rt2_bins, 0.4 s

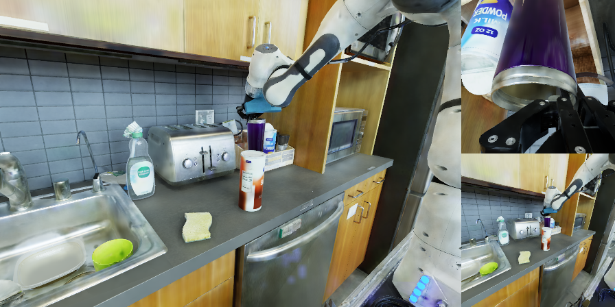R 704 -62 358, 54 -33 -77, 43 90 -7, 10. Camera -28 616 494, 75 -60 -28, -62 -79 4

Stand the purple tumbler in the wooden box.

0 136 128 102 128 128 127 255
